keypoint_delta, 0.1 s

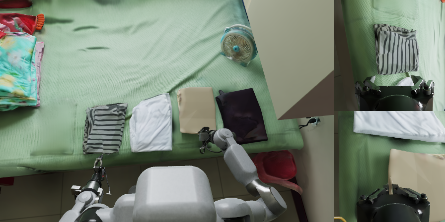R 177 1452 457, -30 88 36, 1 -38 93, 8. L -356 1353 269, 0 67 74, 1 -74 67, 87. Camera 1504, -1 92 38, 100 1 0

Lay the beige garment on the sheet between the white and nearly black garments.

R494513484499497506499503492 L500500500500504497500497503
